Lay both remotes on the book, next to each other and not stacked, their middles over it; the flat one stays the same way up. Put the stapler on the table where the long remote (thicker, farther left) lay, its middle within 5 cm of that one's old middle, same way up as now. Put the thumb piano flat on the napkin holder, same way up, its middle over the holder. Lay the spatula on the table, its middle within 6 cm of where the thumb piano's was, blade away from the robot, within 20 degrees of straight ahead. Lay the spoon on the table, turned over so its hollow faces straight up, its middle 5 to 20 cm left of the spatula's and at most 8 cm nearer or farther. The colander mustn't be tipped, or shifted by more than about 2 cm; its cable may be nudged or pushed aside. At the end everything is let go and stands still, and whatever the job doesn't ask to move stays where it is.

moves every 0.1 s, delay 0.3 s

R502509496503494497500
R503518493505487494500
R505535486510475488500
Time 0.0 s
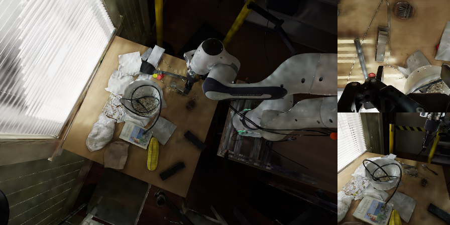C581 R524713322488599496464492407084e633605278

R506549481513466483500
R506559477514460479500
R505565476514457477500
R504567477513455476500
R504567477512454475500
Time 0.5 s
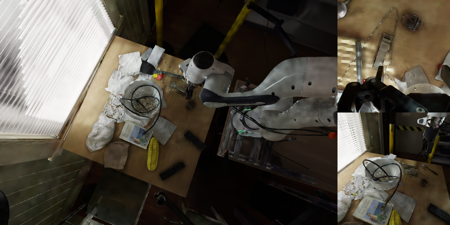C581 R527723318501600504487504401084e627605279

R503567478510454473500
R501566478509455472500
R498559481508461473495
R497552484507466474495
R494539489506474479500
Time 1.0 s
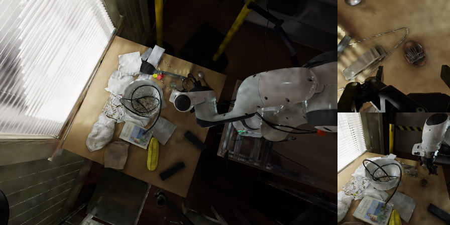C581 R533747307524593529546515412084e606607281

R493529493505479484500
R492518498504485488500
R493510500503489491500
R493503502502493495500
R493499503502495497500
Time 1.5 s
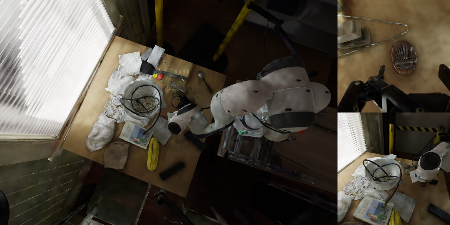C581 R535765301534583545576504435079e585615281

R493496503502497498500
R494495503502497499500
R494495502502498499500
R495496502502498499500
R496497501
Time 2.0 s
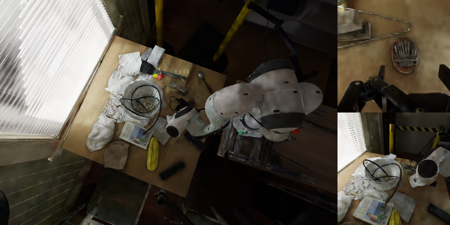C581 R534768300536580549581500441079e579618281

R497498501
hold
hold
hold
hold
